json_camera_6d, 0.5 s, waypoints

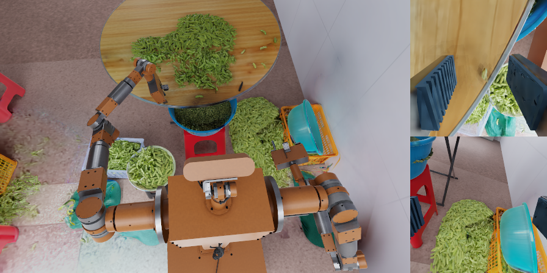R 404 23 1285, -7 -66 75, 94 -30 -18, 88. L -221 -207 1314, 23 38 90, 30 85 -44, 40. Camera 1105, -2 -46 -89
{"right": {"position": [0.404, 0.023, 1.285], "rotation": [-0.338, -0.688, -0.642, 0.939, -0.295, -0.178], "gripper": 0.088}, "left": {"position": [-0.221, -0.207, 1.314], "rotation": [0.927, -0.367, -0.076, 0.300, 0.848, -0.437], "gripper": 0.040}}

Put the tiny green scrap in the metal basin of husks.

{"right": {"position": [0.406, 0.025, 1.286], "rotation": [-0.338, -0.689, -0.641, 0.939, -0.295, -0.177], "gripper": 0.088}, "left": {"position": [-0.227, -0.202, 1.319], "rotation": [0.929, -0.365, -0.061, 0.304, 0.848, -0.433], "gripper": 0.020}}
